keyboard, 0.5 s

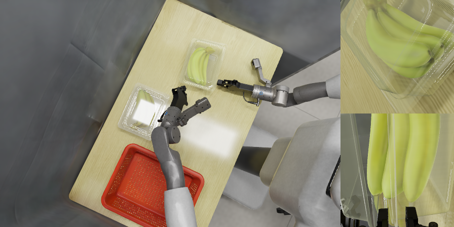R 217 1040 255, -96 10 25, 10 99 -3, 17. L 60 983 220, 28 58 77, 46 62 -63, 0. Camera 1104, 1 99 12, 100 -1 0

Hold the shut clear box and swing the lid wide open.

R> a9 w4 x17 L> d48 f23 s23 k4 q12 l16
